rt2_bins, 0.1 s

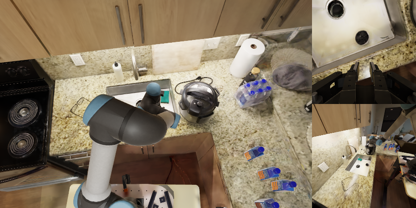R 572 -123 334, 1 0 -100, -23 -97 0, 22. Camera 39 -131 1501, 45 0 -89, -1 -100 0

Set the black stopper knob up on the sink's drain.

0 128 128 128 128 128 128 190
